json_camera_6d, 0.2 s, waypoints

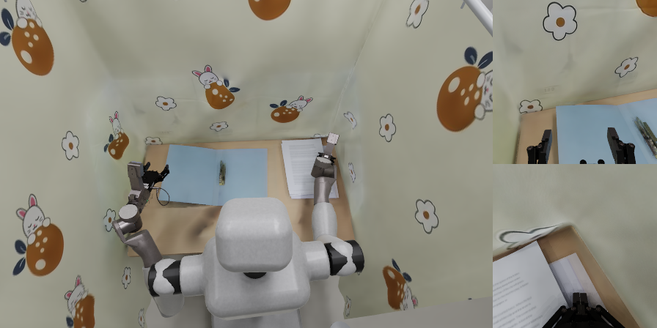R 415 -46 1418, 35 -26 90, 90 36 -25, 0. L -360 9 1119, 15 -67 73, 99 13 -8, 70. Camera 1212, -3 -52 -85
{"right": {"position": [0.415, -0.046, 1.418], "rotation": [0.258, -0.897, -0.358, 0.899, 0.359, -0.251], "gripper": 0.000}, "left": {"position": [-0.360, 0.009, 1.119], "rotation": [0.042, -0.731, -0.681, 0.988, 0.131, -0.080], "gripper": 0.070}}

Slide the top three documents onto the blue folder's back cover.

{"right": {"position": [0.402, -0.048, 1.417], "rotation": [0.224, -0.908, -0.355, 0.922, 0.315, -0.225], "gripper": 0.000}, "left": {"position": [-0.360, 0.009, 1.119], "rotation": [0.042, -0.731, -0.681, 0.988, 0.131, -0.080], "gripper": 0.070}}
